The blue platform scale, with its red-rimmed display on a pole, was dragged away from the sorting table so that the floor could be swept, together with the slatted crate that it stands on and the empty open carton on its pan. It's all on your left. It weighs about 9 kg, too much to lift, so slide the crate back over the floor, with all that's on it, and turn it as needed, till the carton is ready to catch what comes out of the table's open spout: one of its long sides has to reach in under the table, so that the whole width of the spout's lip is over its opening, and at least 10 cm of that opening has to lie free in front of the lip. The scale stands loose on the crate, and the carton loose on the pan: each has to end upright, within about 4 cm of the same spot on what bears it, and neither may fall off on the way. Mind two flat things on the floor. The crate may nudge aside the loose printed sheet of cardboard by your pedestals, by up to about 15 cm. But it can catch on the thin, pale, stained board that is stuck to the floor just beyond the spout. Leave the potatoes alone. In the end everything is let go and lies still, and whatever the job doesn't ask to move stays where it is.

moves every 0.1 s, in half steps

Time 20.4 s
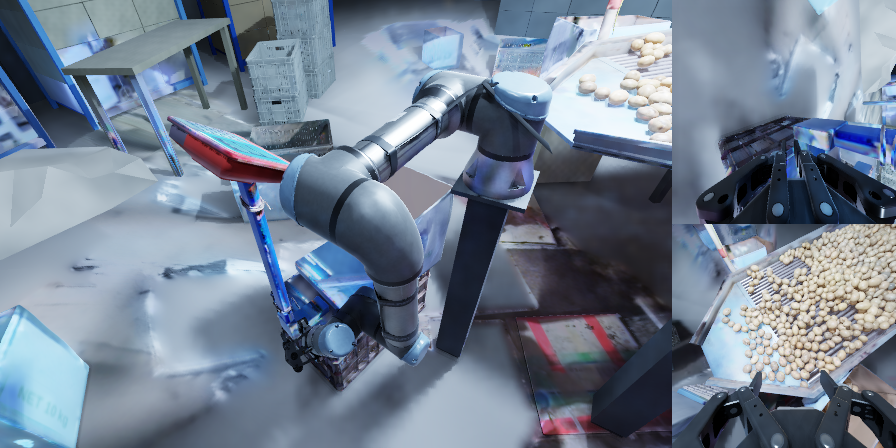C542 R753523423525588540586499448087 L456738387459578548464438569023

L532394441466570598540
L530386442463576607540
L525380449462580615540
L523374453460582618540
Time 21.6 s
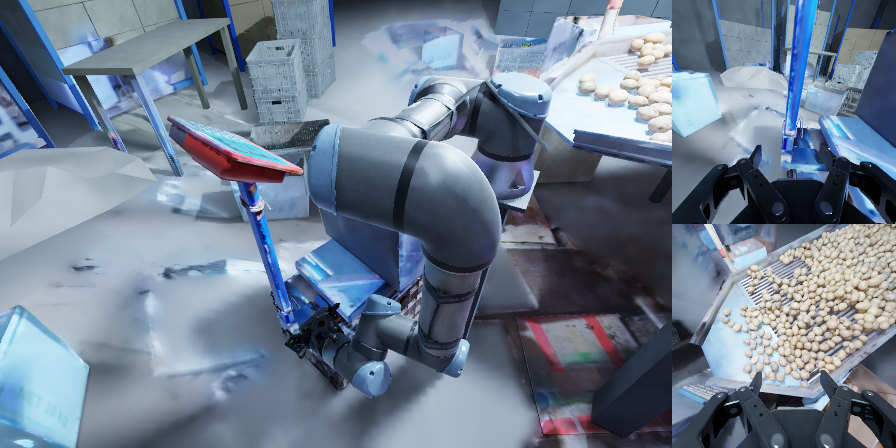C542 R753523423525588540586499448087 L456702384440537571575494566087

L423476585494510520500
L426498583496504509500
L436512575499502506467
L445518567501500502467
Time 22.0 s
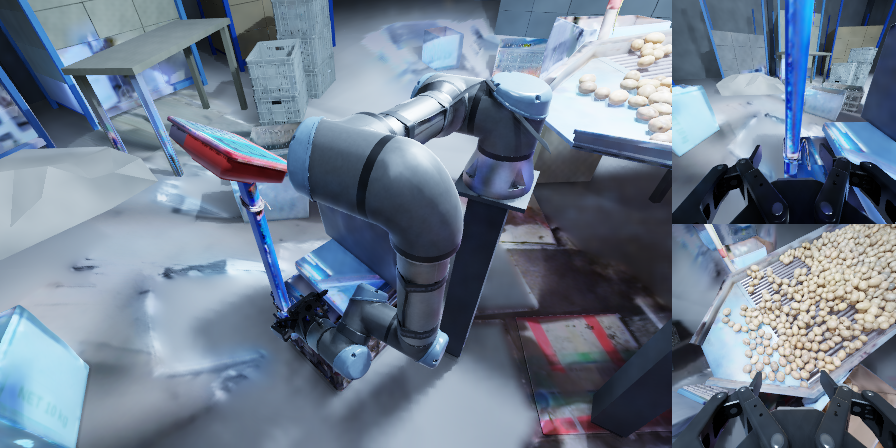C542 R753523423525588540586499448087 L447700394441535572577500564087

L457518552501500502467
L468516540
L478510525500500500482
L488506515
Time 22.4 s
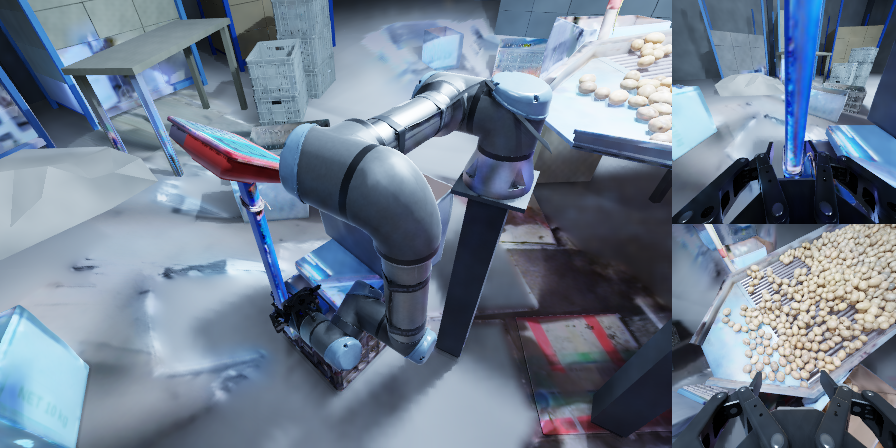C542 R753523423525588540586499448087 L443702399440534573577500564054

L493502507
L495500503
hold
hold
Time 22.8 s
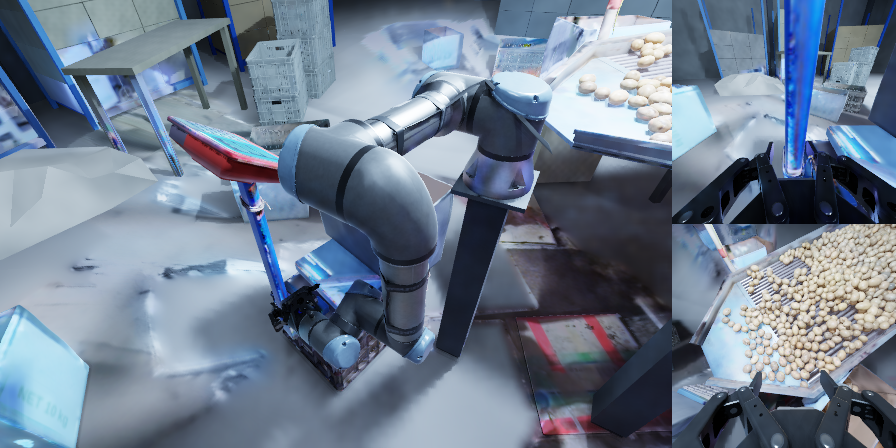C542 R753523423525588540586499448087 L442703400441535573577500563054

hold
hold
hold
L497500507500500500489
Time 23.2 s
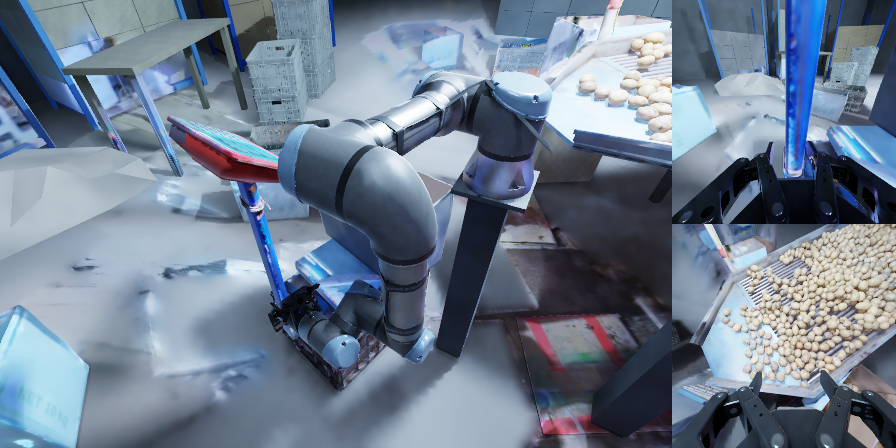C542 R753523423525588540586499448087 L442703400441535573577500564054

L495498515500500500489
L495498515500500500460
L497498511500500500460
L500500507500500500460
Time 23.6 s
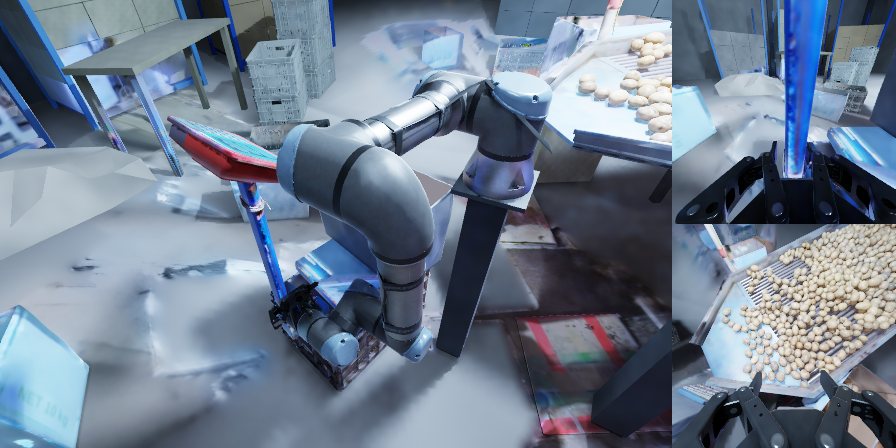C542 R753523423525588540586499448087 L441702401440535572577500564043

L500500504500500500460
L504496500498500501470
L504496500498500501471
L504496500500500500471
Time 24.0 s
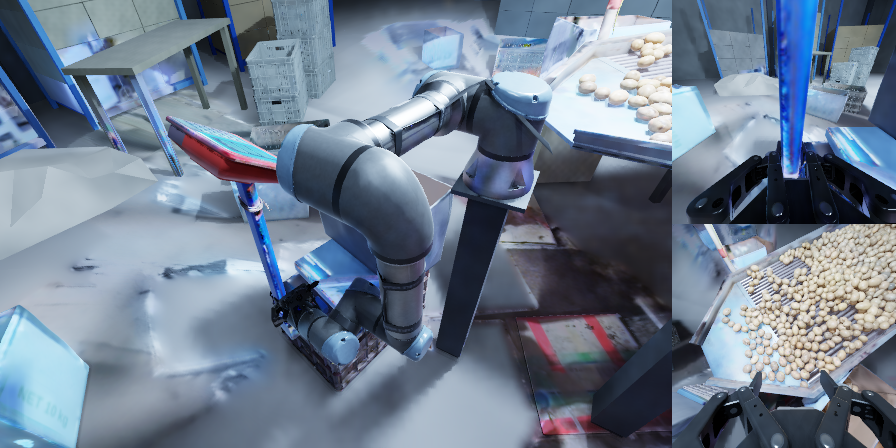C542 R753523423525588540586499448087 L442703402441535573577500563029

L504496500500500500471
L503496501
L503496501
L500496500
L500496500
L499498503
L499498506
L496500512501502502490
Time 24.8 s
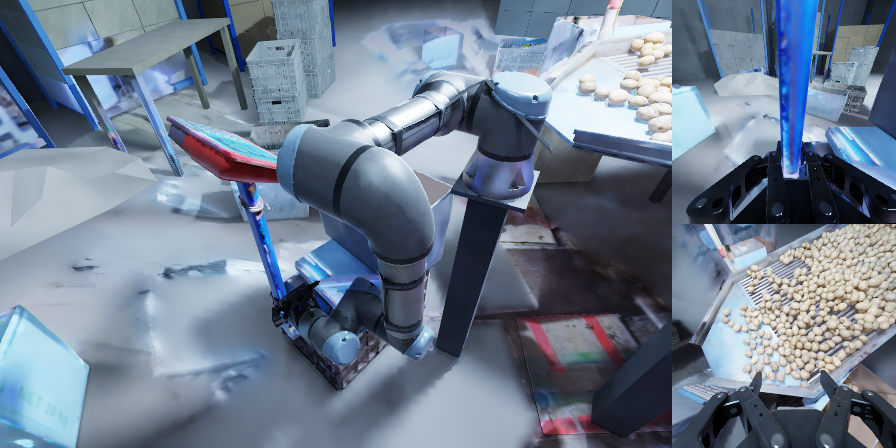C542 R753523423525588540586499448087 L442703402441535573577500563029

L492500517
L490500525501506502490
L487500529501506502490
L485498533503508501490
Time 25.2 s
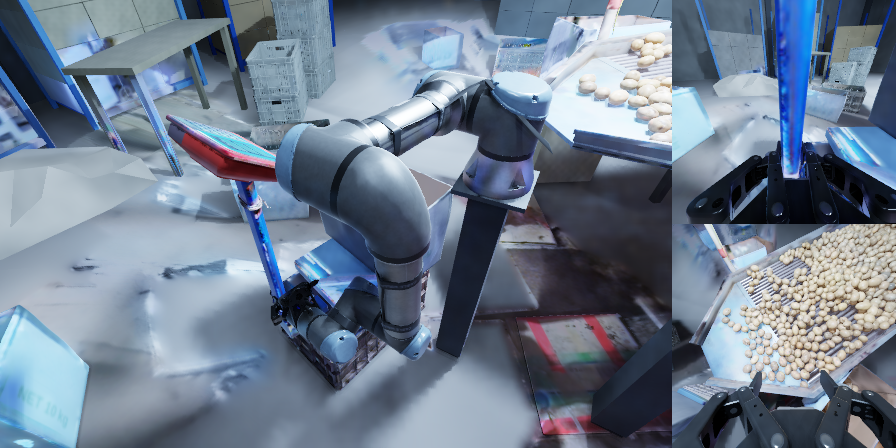C542 R753523423525588540586499448087 L441702403441534573578500563029

L484498538503508501490
L478498549503512501490
L477498554500512500490
L481500542500510500490
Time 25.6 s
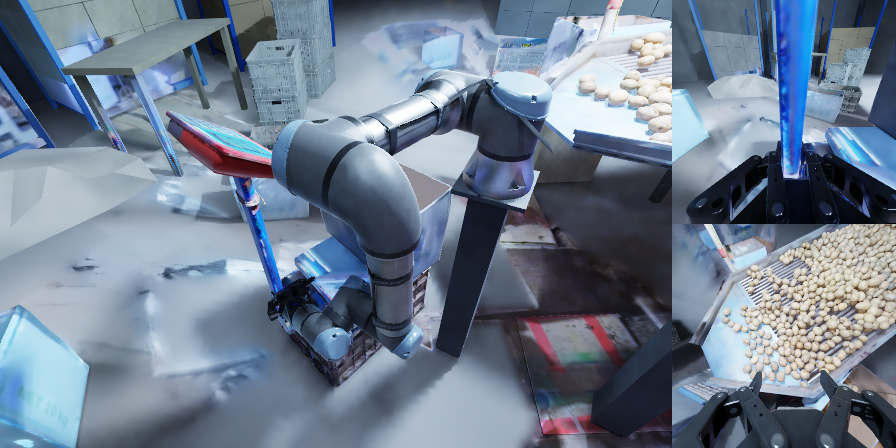C542 R753523423525588540586499448087 L439702408444534576580500560029

L481500542500510500490
L480500540500510500490
L484502535500508500490
L484502538502508499490
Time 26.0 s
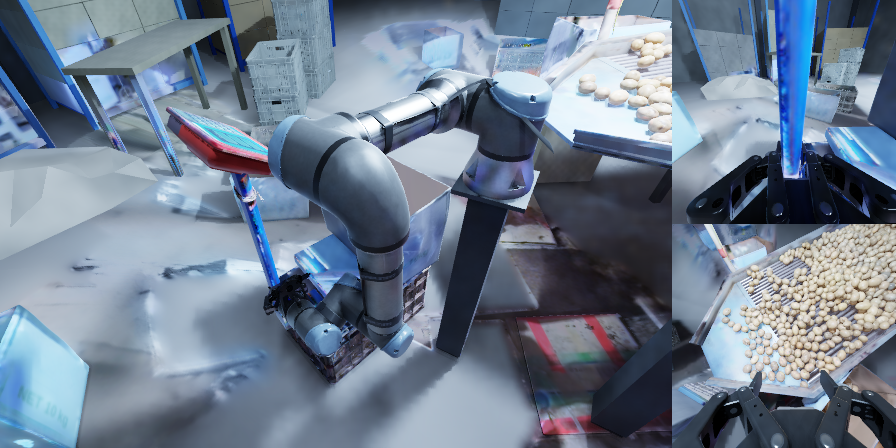C542 R753523423525588540586499448087 L437702412447534577582500557029

L484502538502508499490
L485500537502508499490
L480500548502510499490
L479500553502512499490
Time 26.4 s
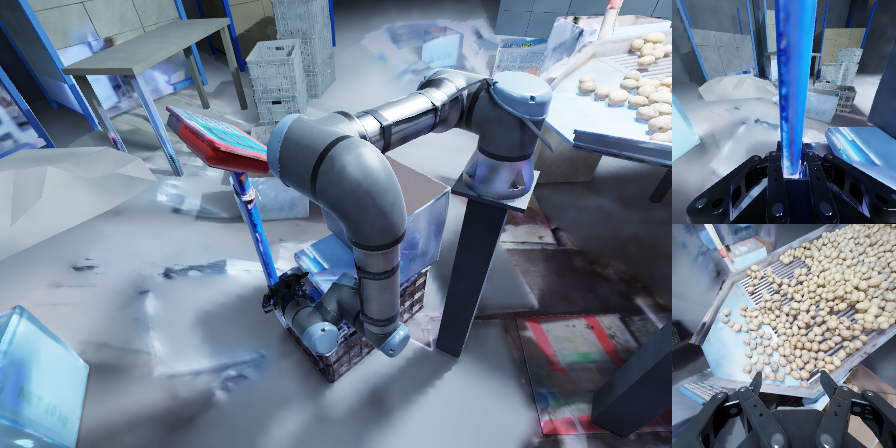C542 R753523423525588540586499448087 L435702414448534578583500555029

L479500553502512499490
L480500555502512499490
L482502551502510499490
L487500541500508500490
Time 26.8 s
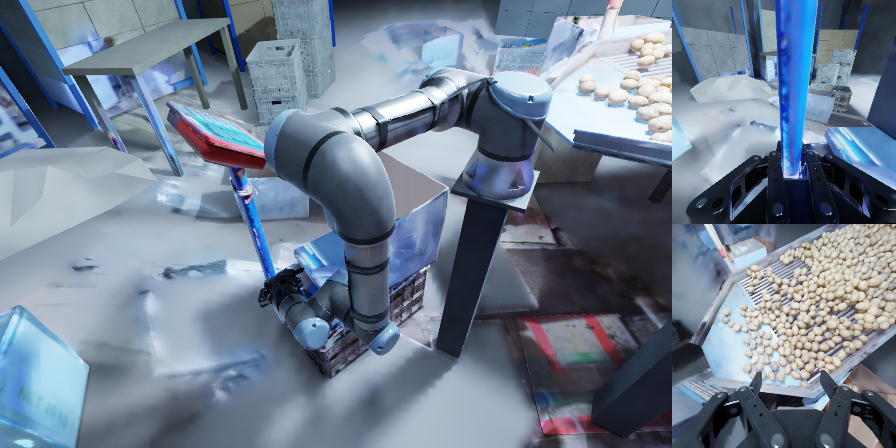C542 R753523423525588540586499448087 L433702419451534581585500552029

L484500550500510500490
L485500552500510500490
L488500542500510500490
L487498541502510499490
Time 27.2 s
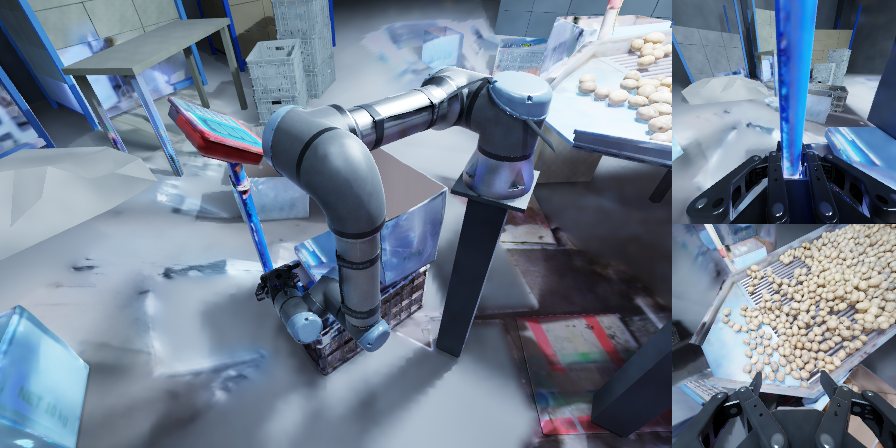C542 R753523423525588540586499448087 L431702424454534582587500549029

L488500542502510499490
L490500537502508499490
L489500540500508500490
L488500542500510500490
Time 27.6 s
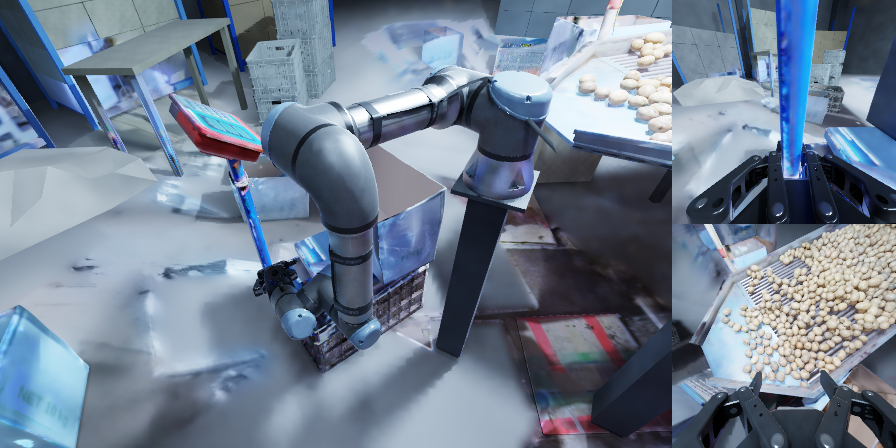C542 R753523423525588540586499448087 L429702428457534584589500545029

L491500536500508500490
L491502539503508501490
L490502541503510501490
L492502537503508501490
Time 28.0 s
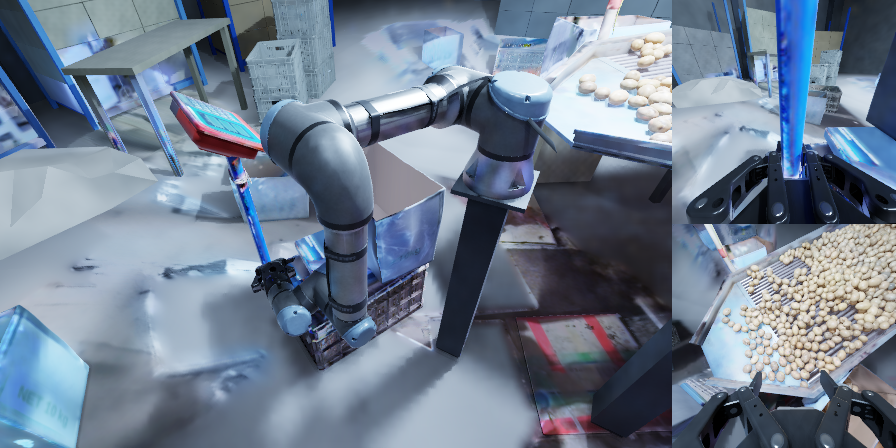C542 R753523423525588540586499448087 L428702432460533585590500543029

L490502548502510499490
L490502553502510499490
L490502556502512499490
L491500557502512499490
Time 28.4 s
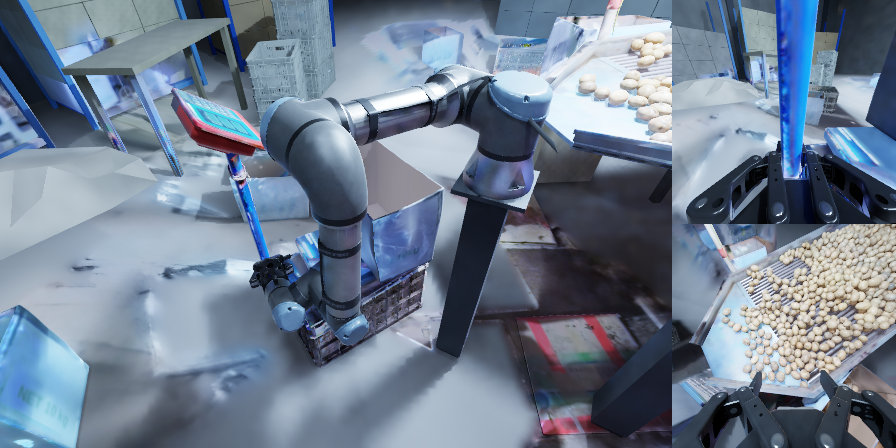C542 R753523423525588540586499448087 L427702436463533587592500540029

L492500552500510500490
L496500543500508500490
L496500543500508500490
L497500544500510500490
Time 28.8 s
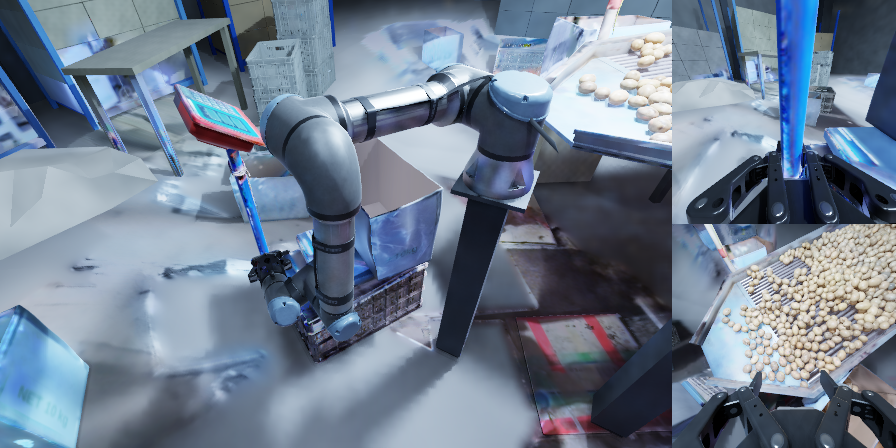C542 R753523423525588540586499448087 L426702441465533588593500537029

L499498540502508499490
L498498550502512499490
L499496557502512499490
L498494558502512499490
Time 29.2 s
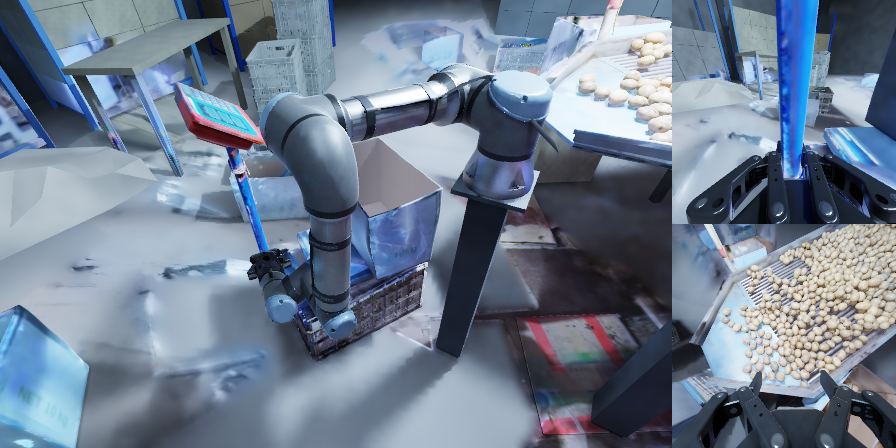C542 R753523423525588540586499448087 L425702444468533589594500534029

L499494559502512499490
L498496550500510500490
L498496546500510500490
L498494558500512500490
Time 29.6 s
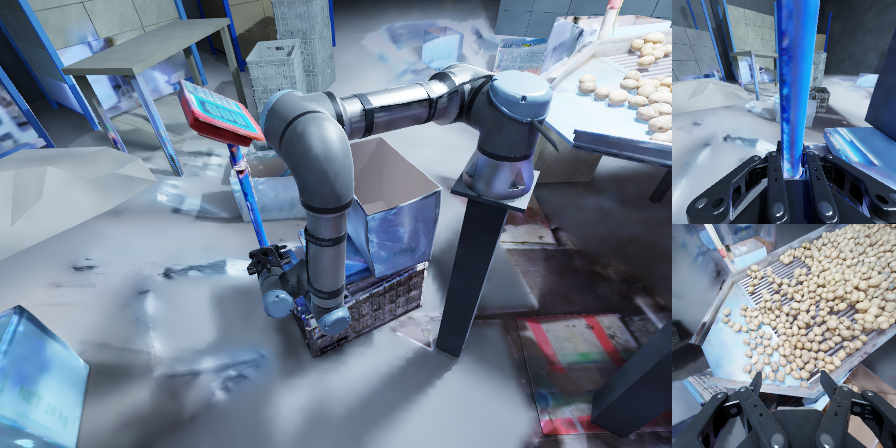C542 R753523423525588540586499448087 L425702448470533590595499531029

L502496560502512499490
L501496558502512499490
L502496557500512500490
L501498551501510502490
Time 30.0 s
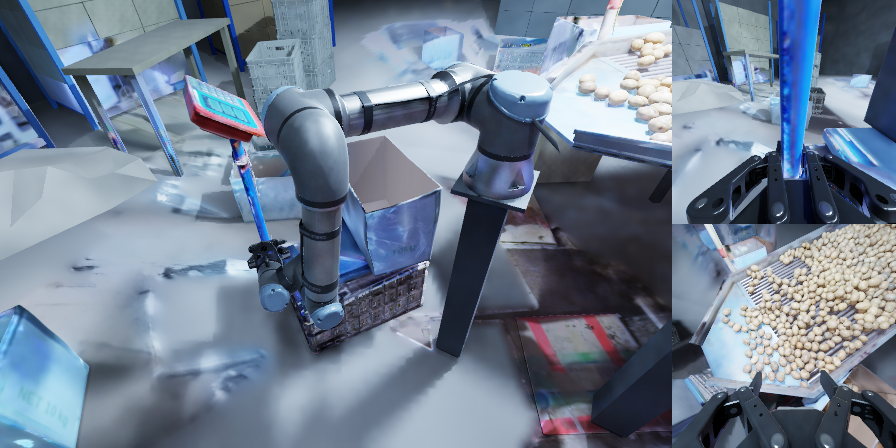C542 R753523423525588540586499448087 L425702455475533591596499527029

L502500541501508502490
L503498543501508502490
L505498542503508501490
L504500537502508499490
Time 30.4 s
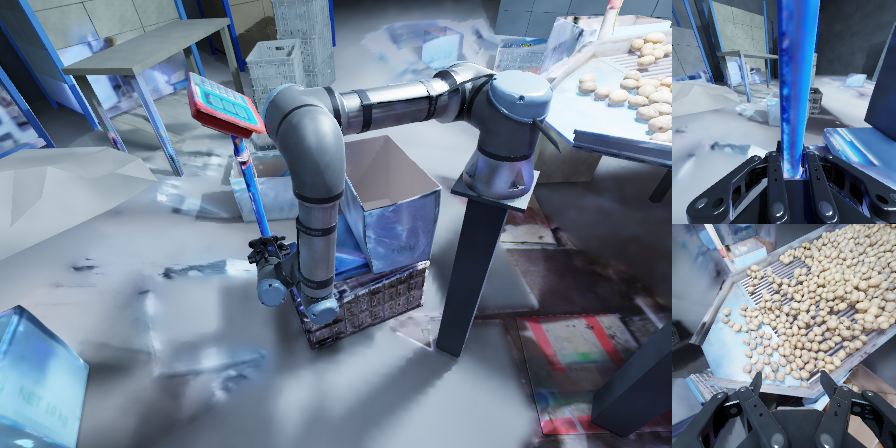C542 R753523423525588540586499448087 L425702459478532592597499524029

L506500541502508499490
L507502542502508499490
L509502537500508500490
L510502548500510500490
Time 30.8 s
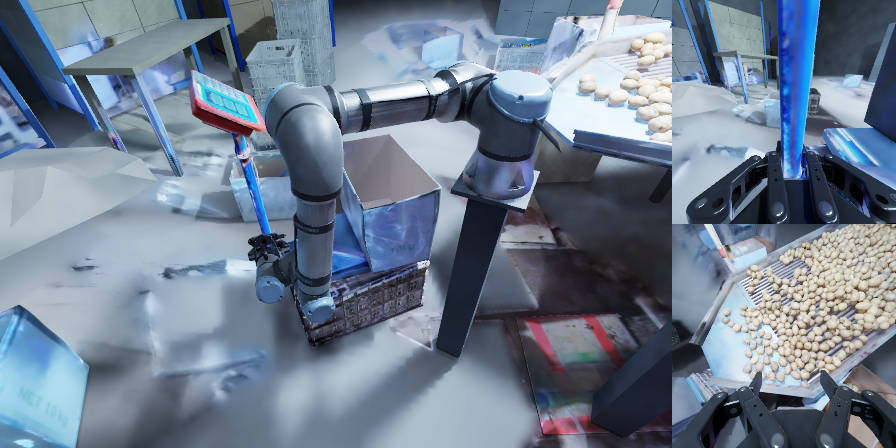C542 R753523423525588540586499448087 L425702462479532593598499522029

L515502552500510500490
L516500553500510500490
L520500556502510499490
L521500562502512499490
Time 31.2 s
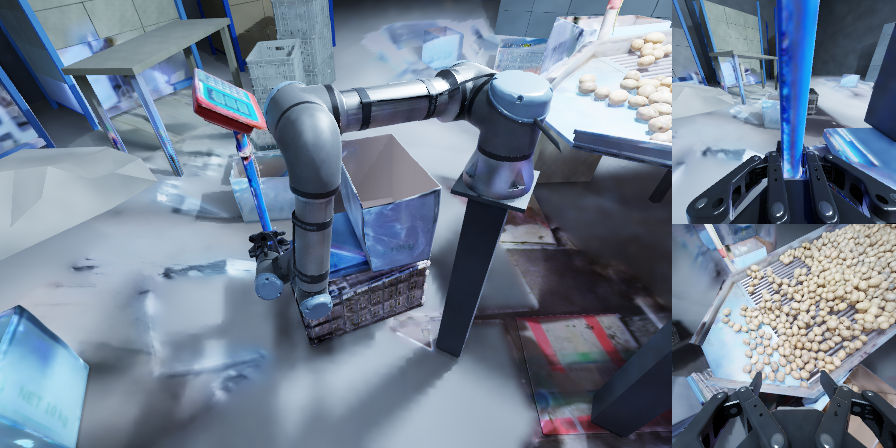C542 R753523423525588540586499448087 L426702466482532593598499519029

L520500556502510499490
L519498550500510500490
L524498558500512500490
L522500552502510499490
